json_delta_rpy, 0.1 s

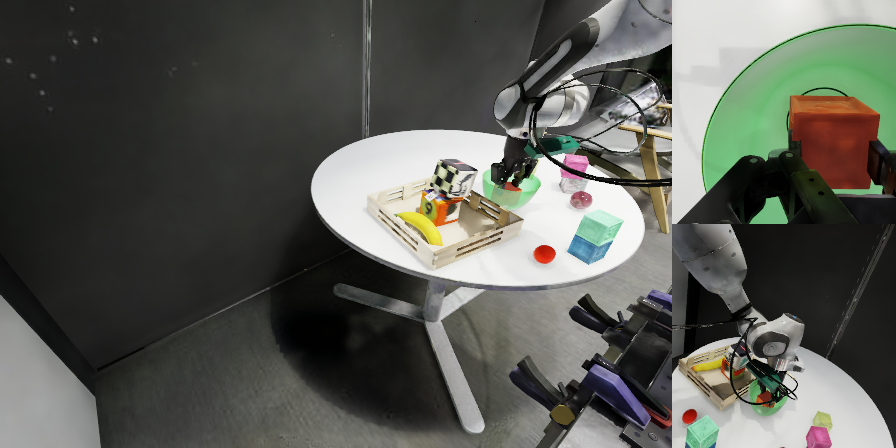R 601 -332 46, 0 -1 -100, 32 95 -1, 48. Camera 215 545 525, 67 -47 -57, -59 -81 -4

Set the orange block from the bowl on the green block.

{"arm": {"position": {"x": -0.9, "y": 2.2, "z": 14.1}, "grip": 0.09}}
